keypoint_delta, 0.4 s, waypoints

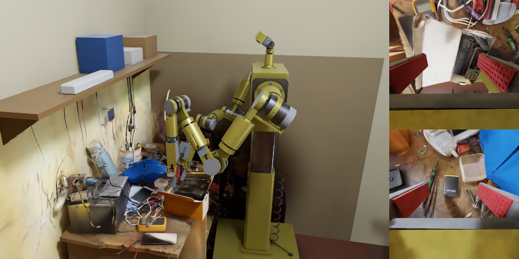R -107 886 1661, -38 82 -43, -75 0 66, 83. L -87 743 1353, 4 100 -2, 14 2 99, 83. Camera 928, 0 34 94, 100 0 0

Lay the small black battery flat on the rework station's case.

R501504499473500524527500476 L500500500500500500500500500
